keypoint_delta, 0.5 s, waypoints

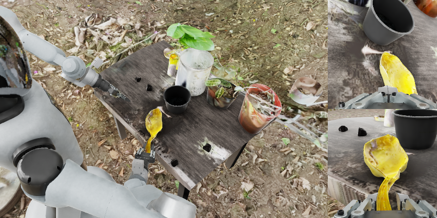R -63 1037 551, 18 39 90, 98 0 -19, 28. L -166 907 716, 71 70 -6, 43 -50 -75, 0. Camera 1048, 0 81 59, 100 0 0

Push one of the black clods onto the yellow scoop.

R505483499523513490468513502 L502501497500500499500500499
